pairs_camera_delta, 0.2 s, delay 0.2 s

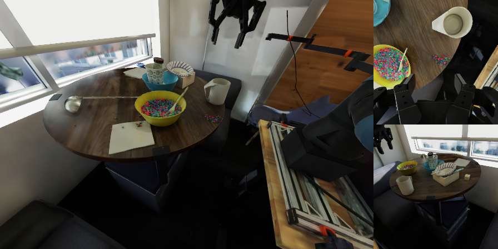R 117 -245 344, -15 80 59, 99 11 10, 62. Camera 292, 10 -74 -67

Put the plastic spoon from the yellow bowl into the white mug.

position x=-95 y=+45 z=+66 rotation rx=-11.4 ry=+19.4 rz=+17.7 grip=-22
